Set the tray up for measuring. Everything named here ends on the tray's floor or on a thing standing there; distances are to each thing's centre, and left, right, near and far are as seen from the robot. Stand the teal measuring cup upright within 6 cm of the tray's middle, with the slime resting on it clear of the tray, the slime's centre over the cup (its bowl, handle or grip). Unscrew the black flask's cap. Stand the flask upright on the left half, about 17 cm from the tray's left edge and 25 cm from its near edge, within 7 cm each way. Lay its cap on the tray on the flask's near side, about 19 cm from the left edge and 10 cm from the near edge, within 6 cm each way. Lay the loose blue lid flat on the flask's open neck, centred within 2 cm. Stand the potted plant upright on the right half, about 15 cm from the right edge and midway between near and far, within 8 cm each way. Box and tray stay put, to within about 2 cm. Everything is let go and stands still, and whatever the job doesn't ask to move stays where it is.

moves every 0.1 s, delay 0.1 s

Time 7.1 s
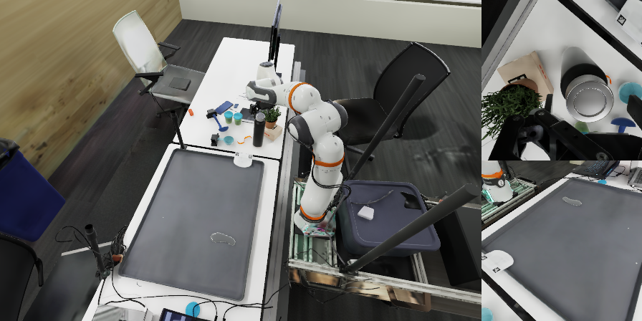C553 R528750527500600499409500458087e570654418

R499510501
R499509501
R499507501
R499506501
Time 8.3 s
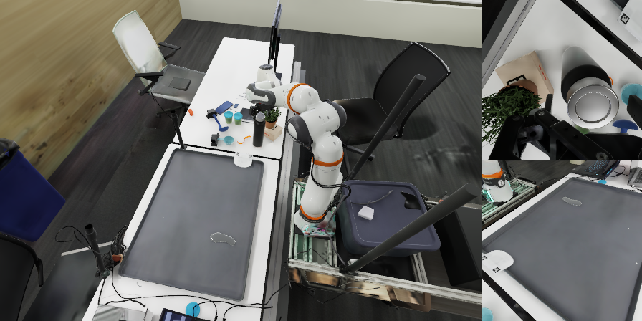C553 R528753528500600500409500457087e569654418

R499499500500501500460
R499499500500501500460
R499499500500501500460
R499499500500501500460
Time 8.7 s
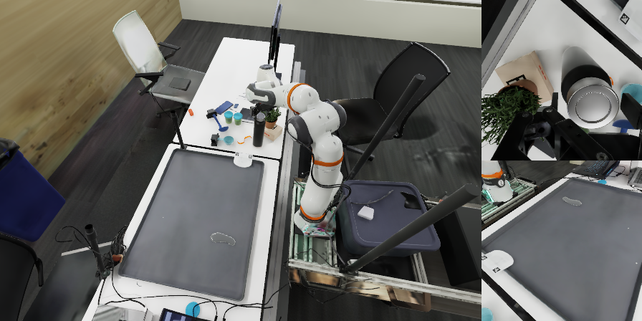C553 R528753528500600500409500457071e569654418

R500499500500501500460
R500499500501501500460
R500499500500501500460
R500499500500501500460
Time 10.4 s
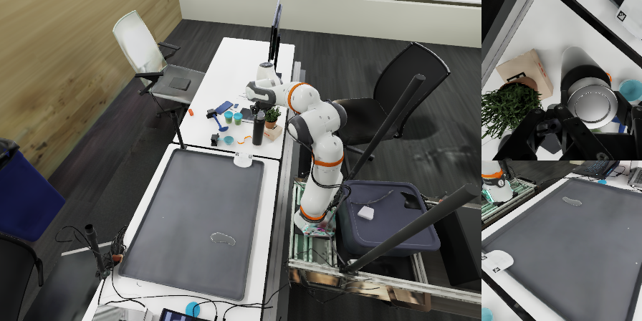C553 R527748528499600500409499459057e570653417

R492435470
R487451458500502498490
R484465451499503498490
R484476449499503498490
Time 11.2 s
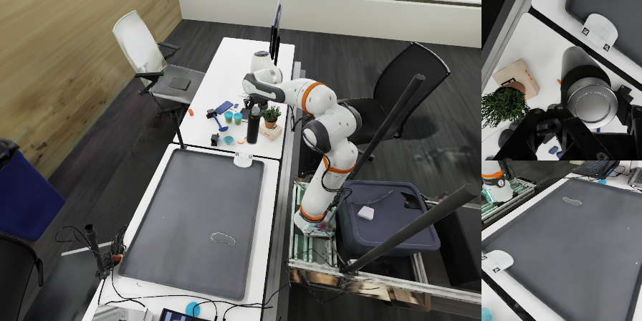C553 R517727511498600500407499463057e579648407

R493490460
R493490458500502498490
R493491457500503498490
R491492452500504498490
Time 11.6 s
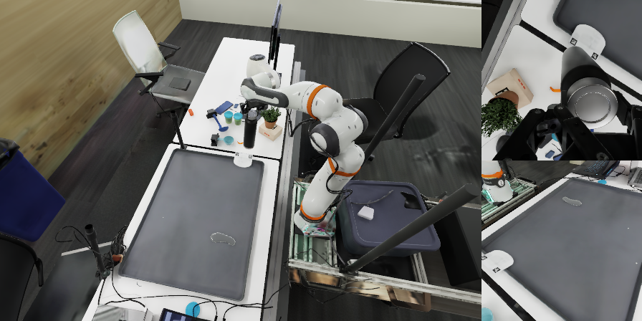C553 R512725501498600500406499466057e584647402

R495494461500503498490
R494495459500503498490
R494495458500504498490
R492496454500504498490
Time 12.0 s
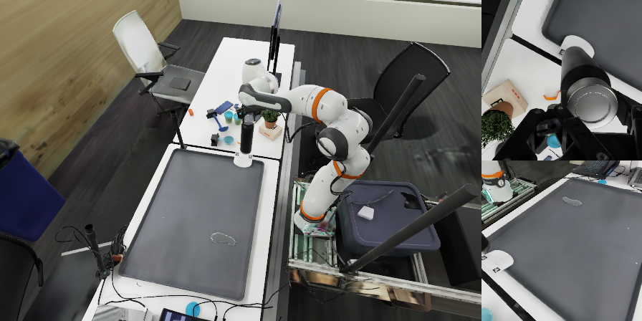C553 R507724490498600500405498470057e588647398

R495496462500503498490
R495496461500503498490
R494497460500504498490
R492497456501505498490
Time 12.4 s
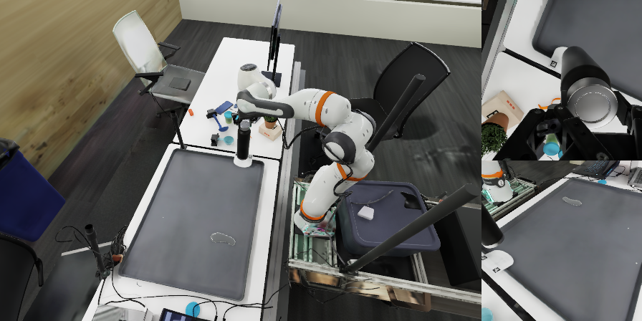C553 R503724479498600499403498474057e591646395

R495497463501503498490
R494498462501503498490
R494498461501504498490
R492499457500505498490
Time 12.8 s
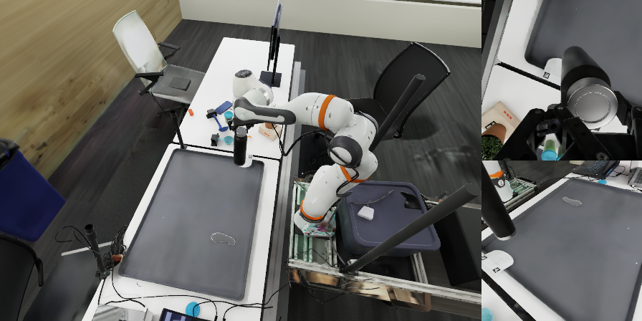C553 R498724467499600500402499479057e593646392

R495499465500504499490
R493499463500504499490
R492500461500505499490
R489500456500505499490
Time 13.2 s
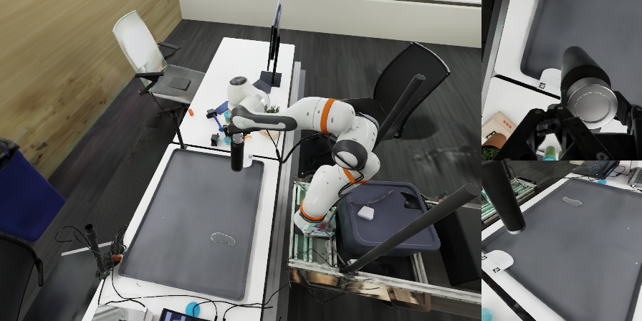C553 R494724457500600500401500483057e594646390

R492500463499504500490
R491500462499504500490
R490500461499505500490
R487501456499506501490
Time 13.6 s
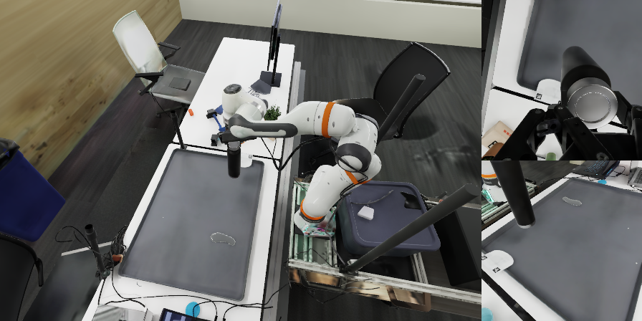C553 R490725446500600501401501488057e595646388

R490500464499504501490
R489501463499504501490
R488501462499505501490
R485502458499506501490
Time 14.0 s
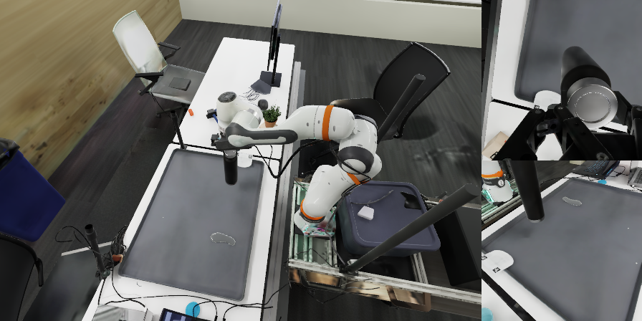C553 R485726435501600501400501493057e595646387

R488501465499504501490
R486501464499504501490
R484502464499505501490
R481503460499506501490
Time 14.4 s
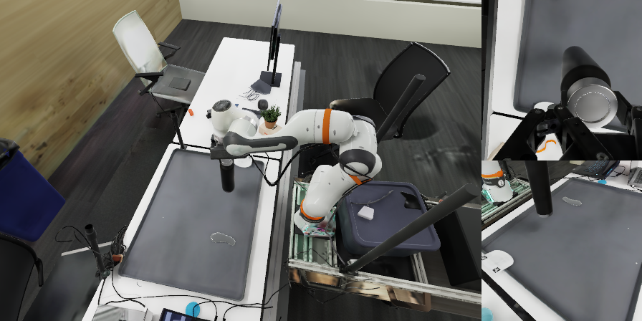C553 R481727424501600501400501498057e595646386

R484503467499504501490
R482504466499504501490
R481504465499505501490
R478504460499505501490
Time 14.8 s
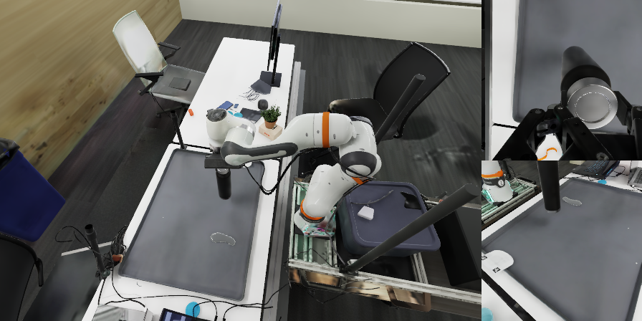C553 R477728414501600501400501502057e594646385

R481502467499504501490
R479501466499504500490
R477500464498505500490
R474500460498505500490
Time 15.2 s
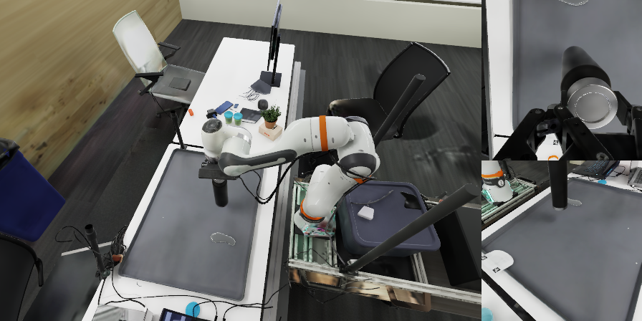C553 R474730403500600502400500507057e591646384

R477500467498504500490
R477500465498504500490
R476500464498504500490
R474500459498505500490
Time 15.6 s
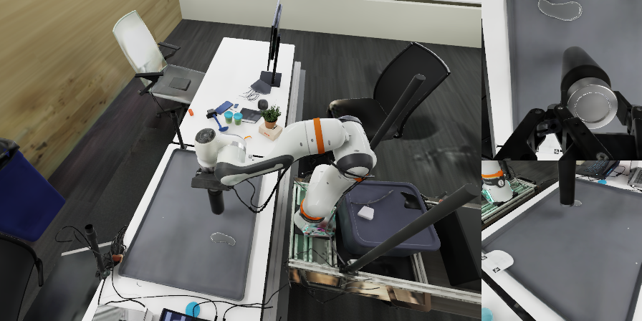C553 R469731393500600502401500512057e587646384

R477500466498503500490
R477500464498503500490
R475501463499504500490
R473501459499504500490
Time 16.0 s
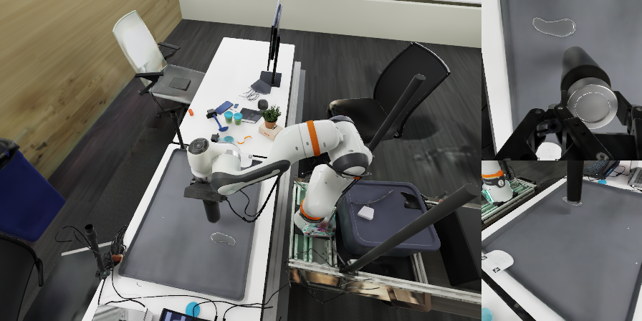C553 R464732382500600501401500515057e583646385

R477500467499503500490
R476501467500503500490
R475502467500503500490
R473504463501503500490
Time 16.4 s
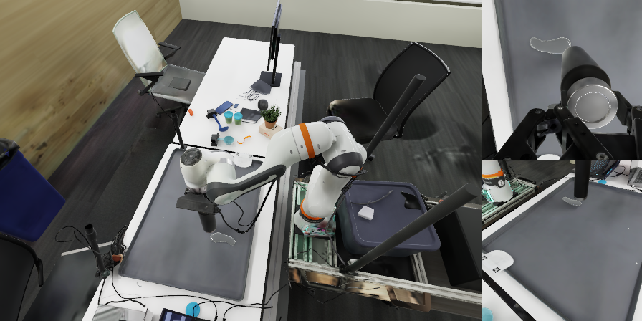C553 R460733372500600499402500519057e578647385

R476503470
R476507469501502500490
R475510469501503500490
R474512467501503500490
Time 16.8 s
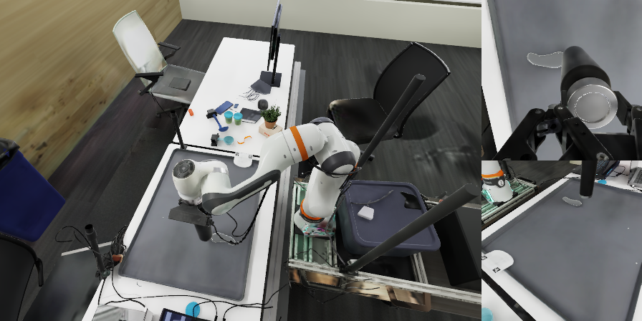C553 R455735361500600499402500522057e571648385

R478510475
R481512479
R483513485500501500490
R485514488
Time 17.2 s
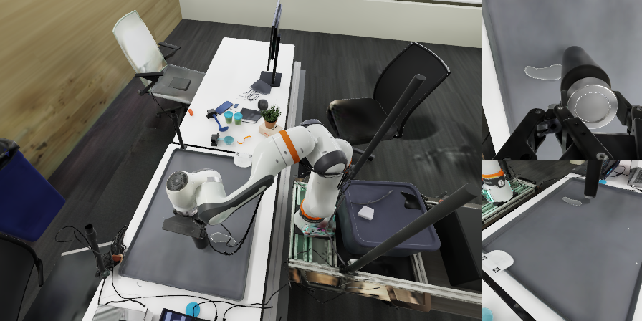C553 R451740352501600499403501525057e564650386

R487510491
R489510493
R491508496502500501490
R492508497
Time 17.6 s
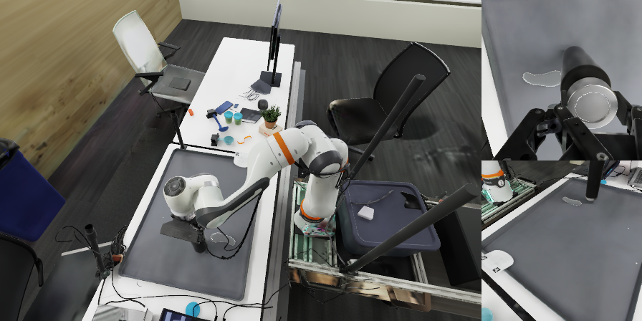C553 R449744350501600499403501525057e560651386

R493506498
R494507498
R495508499
R496506500
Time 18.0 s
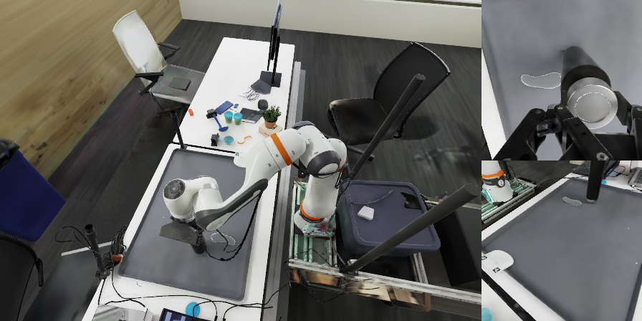C553 R448746349501600499403501526057e559652386

R497506500
R497506500
R498505500
R498504501
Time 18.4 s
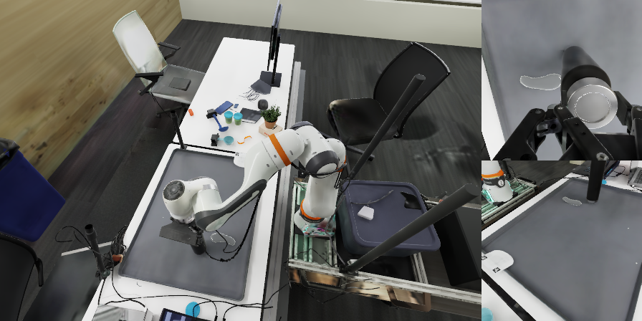C553 R448748349501600499403501526057e558652386

R498502501
R498501501
R498501501
R498501501
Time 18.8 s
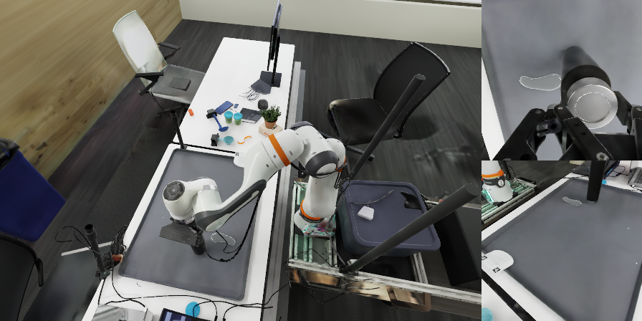C553 R448748349501600499403501526057e558652386

hold
hold
hold
hold
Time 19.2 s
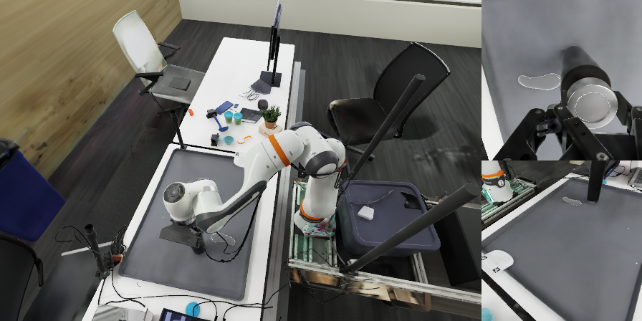C553 R447748349500600500403500525057e557653386

hold
hold
R500505500
R501511499
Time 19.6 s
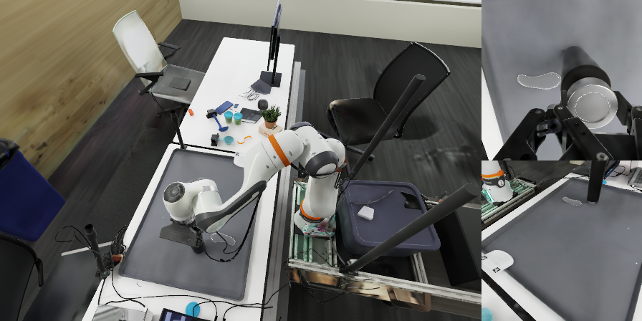C553 R447749349500600500403500526057e557653386

R501515500
R501515500
R502518500
R502523499
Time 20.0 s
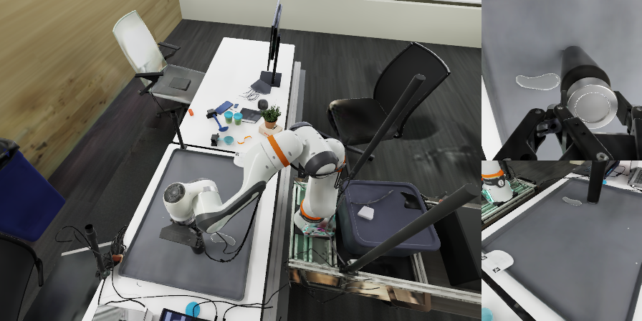C553 R447749349499600500403499525057e557653386

R502526499
R502529500
R503532500
R504532500500480498490
R504531500500459498490
R505531500500441498490
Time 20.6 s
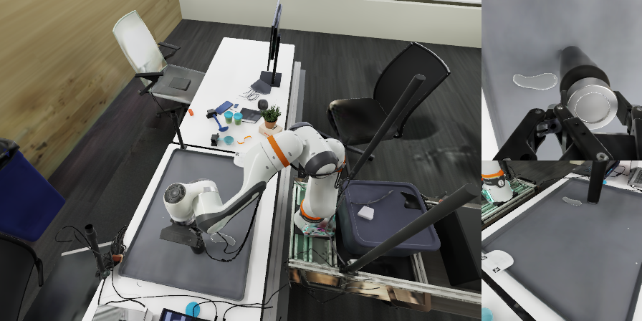C553 R446749349498600501403498523057e557653386

R507530500500432497490
R510530500500429496490
R512529501501427495490
R513528502501427495490
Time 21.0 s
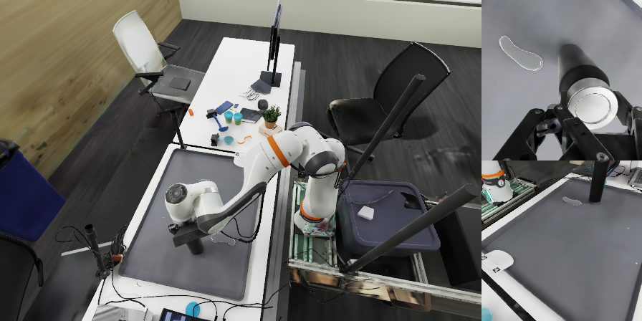C553 R444750349496600500407496463057e557653386

R514529502501426495490
R514529502501426495490
R515528502501426495490
R516529502502426495490
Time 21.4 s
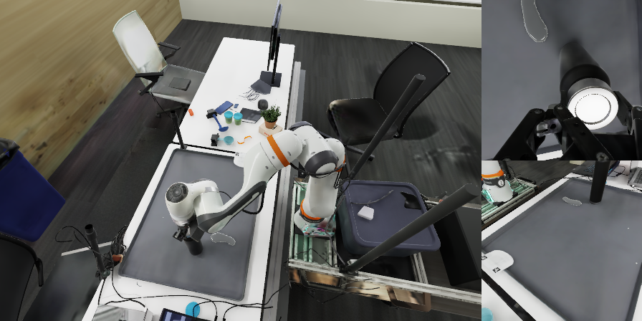C553 R443750349495600500456498410057e557653387

R516529502502427495490
R516529502502426495490
R516529502502426494490
R516529502502426494490
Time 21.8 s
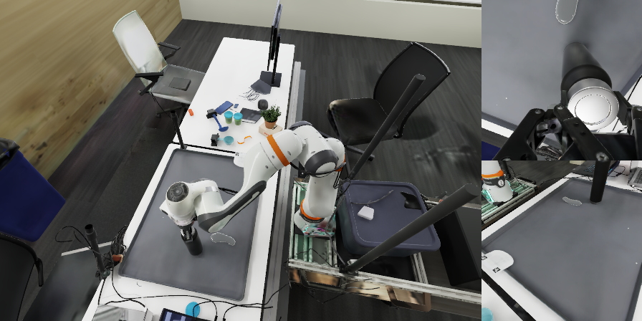C553 R443750348495600500527502404057e557653387

R516529502501426494490
R516531502501426494490
R515530502501426494490
R514530503501447494490
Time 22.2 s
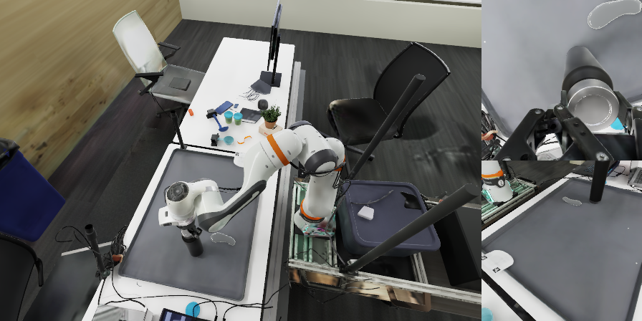C553 R444750348494600501585505447057e557653387

R513530504500468494490
R513531504500484494490
R512529503500492494490
R500500500500500500490
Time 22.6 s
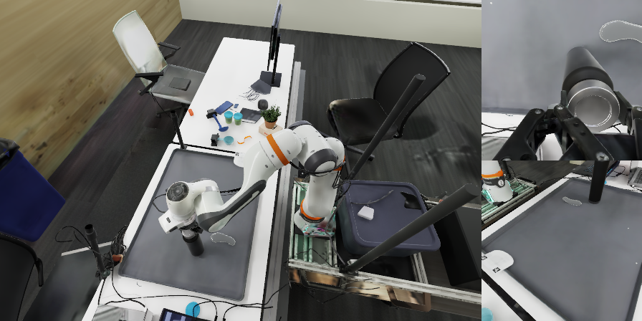C553 R444751348494600501599506486057e557653388

hold
hold
hold
hold
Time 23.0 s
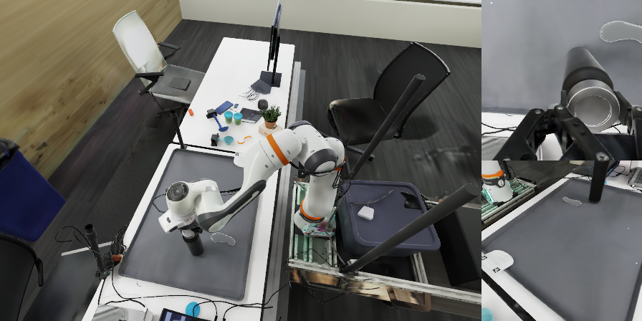C553 R444751348494600501599506485057e557653388

hold
hold
hold
hold
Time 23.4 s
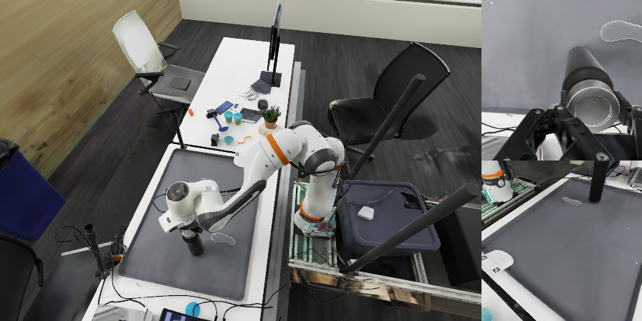C553 R444750348494600501599506485057e557653388

R500492500500499498490
R500482500500499496490
R501473500499499495490
R501467500499499493490
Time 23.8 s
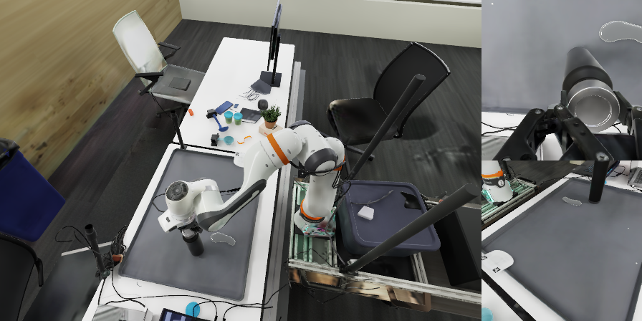C553 R444748348495600501599505485057e557653388

R501475499499499494490
R502484498498498495490
R503493496498498496490
R504499496497498496490
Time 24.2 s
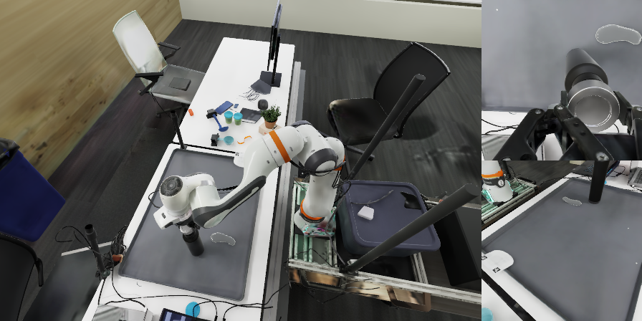C553 R443741349497600502599503484057e557653388

R504500496497498496490
R504499496497498496490
R503498496498498497490
R501498497
